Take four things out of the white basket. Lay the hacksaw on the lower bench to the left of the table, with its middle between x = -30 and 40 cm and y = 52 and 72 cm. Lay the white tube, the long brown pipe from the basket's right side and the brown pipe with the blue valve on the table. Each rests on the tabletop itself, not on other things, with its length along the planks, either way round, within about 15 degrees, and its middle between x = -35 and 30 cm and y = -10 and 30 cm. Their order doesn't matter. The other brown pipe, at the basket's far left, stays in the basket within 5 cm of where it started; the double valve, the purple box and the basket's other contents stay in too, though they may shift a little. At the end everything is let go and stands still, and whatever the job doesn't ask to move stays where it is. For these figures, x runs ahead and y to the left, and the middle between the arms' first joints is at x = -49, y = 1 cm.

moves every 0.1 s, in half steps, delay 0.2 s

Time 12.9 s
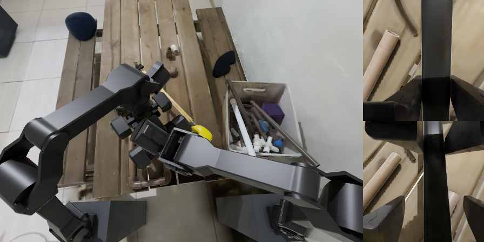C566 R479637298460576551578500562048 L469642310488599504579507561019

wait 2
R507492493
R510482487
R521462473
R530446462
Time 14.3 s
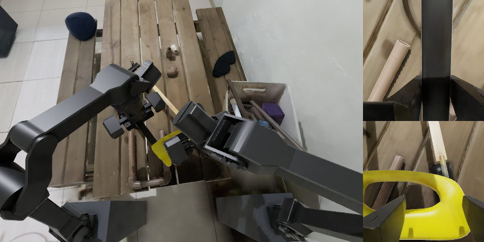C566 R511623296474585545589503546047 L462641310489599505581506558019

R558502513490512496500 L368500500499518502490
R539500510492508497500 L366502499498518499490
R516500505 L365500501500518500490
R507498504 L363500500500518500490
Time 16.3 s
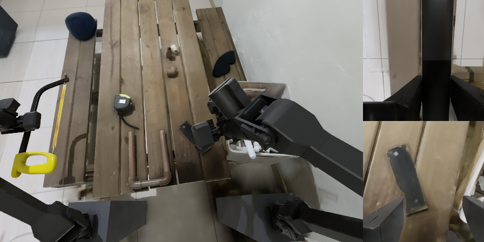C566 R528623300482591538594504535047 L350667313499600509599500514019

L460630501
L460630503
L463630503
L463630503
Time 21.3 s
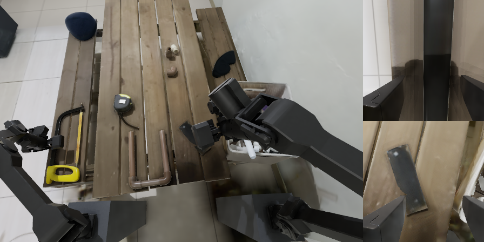C566 R528623300482591539594504534047 L334729314500600509599498513046

R553530509490512496500 L507432493
R576546514487516494500 L514406490
R589554515484518495500 L517392484
R601560516483522494500 L524384480500500500516
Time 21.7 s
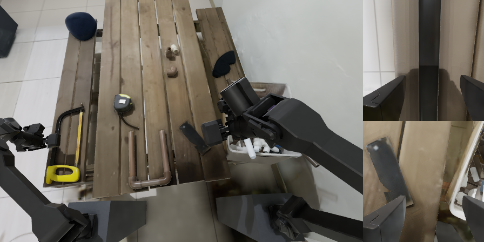C566 R537628301487593535596504528047 L335718313500600509599499513046

R601560516483522494500 L528380477500500500516
R595566517484520495500 L533384478500500500521
R587572519486518496500 L534388479500500500510
R563582520489512498500 L529406480500500500515
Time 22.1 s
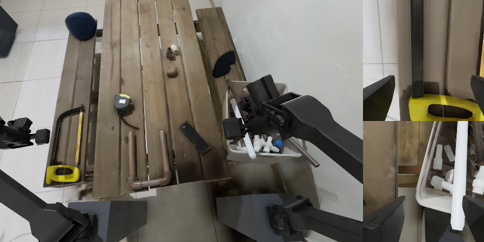C566 R557640304495597525599502513047 L340695309500600509599499513066

R547586522492510497500 L525422483500500500506
R524582518495504497500 L517448487500500500508
R511572516 L511464493
R500550512 L507484497
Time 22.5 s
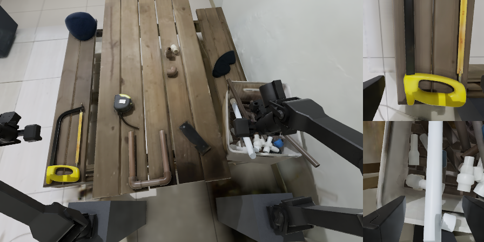C566 R569656308499598519600501504047 L344676306500600509599499513083

R499534509 L501496498
R500516504
R500504500
hold
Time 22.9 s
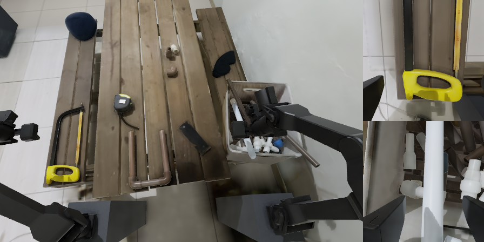C566 R569666310499598518600500504047 L345673306500600509599499513084

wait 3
R501510503500502500500
R501518506500504500500
R502538508500506500500
R503552511
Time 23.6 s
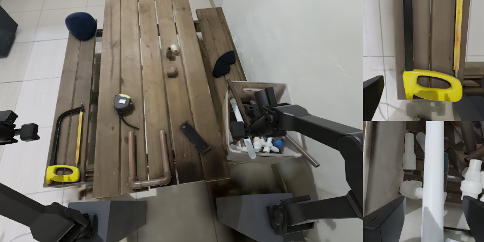C566 R569667310499598518600500504047 L345673306500600509599499513084

R504556512500504500500
R502552513
R500540512
R499530506
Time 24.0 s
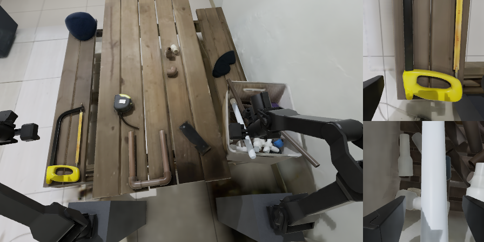C566 R570677312500598518600500501047 L345673306500600509599499513084

R499514502500500500460
R499504502500500500460
R499500502499500502468
R499500502500500500481
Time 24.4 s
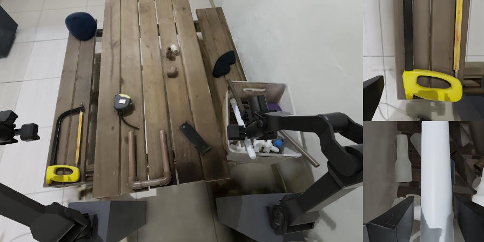C566 R570682313500598518600500500027 L345673306500600509599499513084

R500500500500500500481
R499500502500500500481
hold
hold
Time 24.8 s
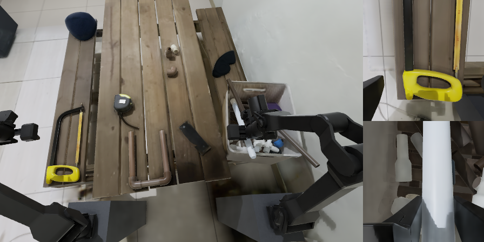C566 R570682313500598518600500500020 L345673306500600509599499513084

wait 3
R499492490
R498486477497500501490
R493472458493500500490
R490462444493500500490
R489456434491500499490
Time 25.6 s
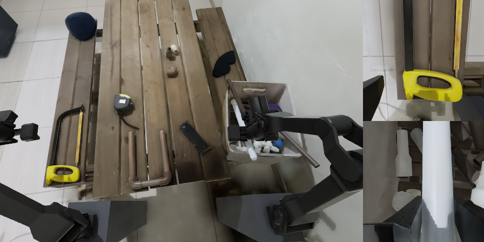C566 R570680310500599517600500500020 L345673306500600509599499513084

R488454432491500499490
R489452430491498499490
R491452431493500500490
R493446439
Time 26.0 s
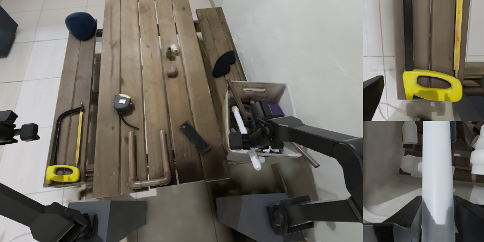C566 R568671298500599511600500500020 L345673306500600509599499513084

R493440446
R495416455506498499490
R495394462512498500490
R483396485518498502490
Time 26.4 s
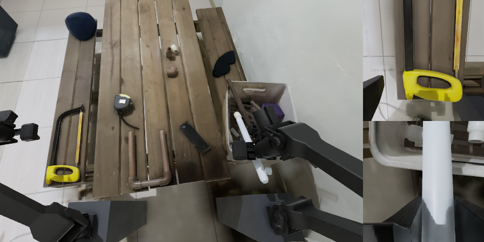C566 R566659286500600509600500500020 L345673306500600509599499513084

R468414502520496503490
R440444536523490505490
R421468559525486506490
R406486576526484507490
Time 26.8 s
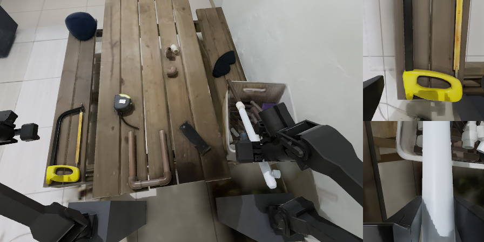C566 R563642284499598519600501501020 L345673306500600509599499513084

R399492583528484508490
R398496585526484507490
R398496585526484507490
R398494585525486506490
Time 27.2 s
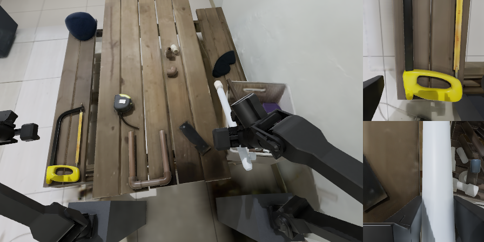C566 R543638300491592537599504514020 L345673306500600509599499513084

R397496582523486505490
R396498584520492505490
R397500582516494505490
R394502580510500506490
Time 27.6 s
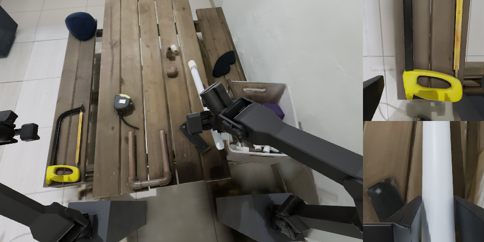C566 R523639317483585550597505524020 L345673306500600509599499513084

R393502577508502505490
R394506576502506504490
R396508577500510504490
R396510572498510503490
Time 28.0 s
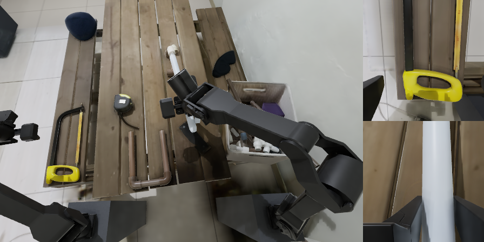C566 R504640331481581556597506524020 L345673306500600509599499513084

R400512570498510503490
R429534550498508503490
R461556532
R484566514
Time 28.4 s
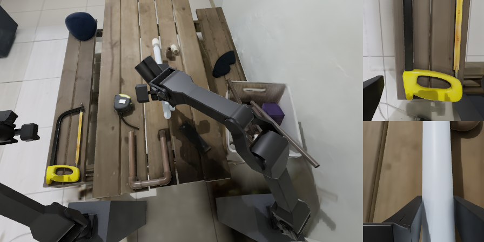C566 R482645346483581556598508518020 L345673306500600509599499513084

R496564507
R499546502
R499534502
R498516499
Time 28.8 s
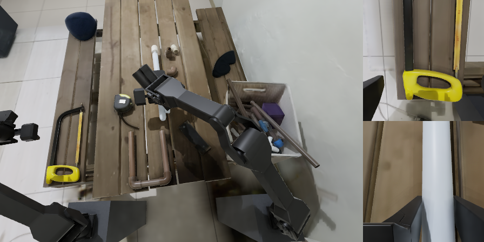C566 R479658349484582556598509516020 L345673306500600509599499513084

hold
hold
hold
hold
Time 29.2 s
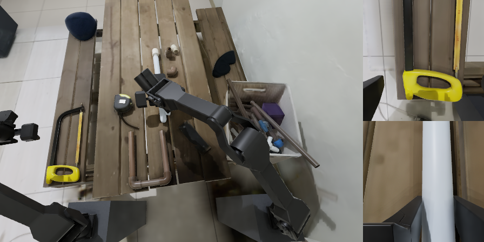C566 R479661349484582556598509516020 L345673306500600509599499513084

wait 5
R500498500500500500520
R500498500500500500520
R500502500500500500519
hold
hold
hold
